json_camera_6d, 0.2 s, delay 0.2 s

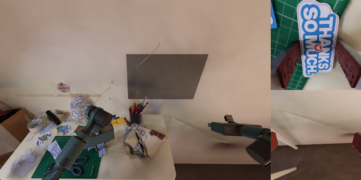R 423 179 646, 3 14 99, 100 4 -4, 86. L -184 313 696, -1 81 59, 92 -22 32, 39. Base. Camera 678, 0 -81 -59
{"right": {"position": [0.423, 0.179, 0.646], "rotation": [0.044, -0.990, 0.137, 0.999, 0.040, -0.036], "gripper": 0.086}, "left": {"position": [-0.184, 0.313, 0.696], "rotation": [-0.393, -0.546, 0.739, 0.919, -0.224, 0.323], "gripper": 0.039}, "base": [0.000, 0.000, 0.000]}

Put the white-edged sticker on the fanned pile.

{"right": {"position": [0.423, 0.179, 0.646], "rotation": [0.045, -0.989, 0.138, 0.999, 0.041, -0.036], "gripper": 0.086}, "left": {"position": [-0.183, 0.312, 0.696], "rotation": [-0.394, -0.550, 0.736, 0.919, -0.232, 0.318], "gripper": 0.029}, "base": [0.000, 0.000, 0.000]}
